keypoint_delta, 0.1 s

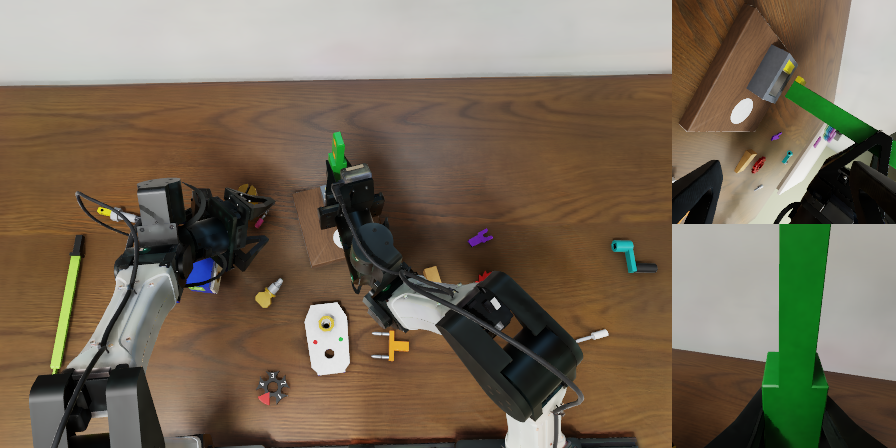R 4 741 402, -27 -3 96, 96 2 27, 24. L -115 783 322, 69 54 48, 20 -79 58, 70. Camera 932, 0 93 38, 100 0 0

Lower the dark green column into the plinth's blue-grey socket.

R499513501524507506478505493 L500500500499504498501497503
